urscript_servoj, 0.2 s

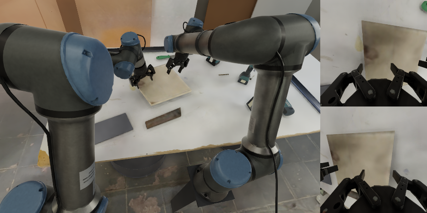R joints -82 -120 -92 -61 105 -14, 632 -281 70, -9 24 -97, 34 -90 -26, 88. L joints -110 -118 -98 -43 80 -44, 559 -92 68, 10 -23 -97, 37 -89 26, 88. Camera -116 7 748, 58 -18 -79, -18 -98 9
servoj([-1.4300, -2.0917, -1.6055, -1.0703, 1.8299, -0.2373]) # right
rq_move(0) # right
servoj([-1.9199, -2.0657, -1.7154, -0.7496, 1.3879, -0.7682]) # left
rq_move(0) # left

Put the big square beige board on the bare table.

servoj([-1.4338, -2.0767, -1.6324, -1.0542, 1.8304, -0.2249]) # right
servoj([-1.9257, -2.0640, -1.7283, -0.7449, 1.3845, -0.7753]) # left
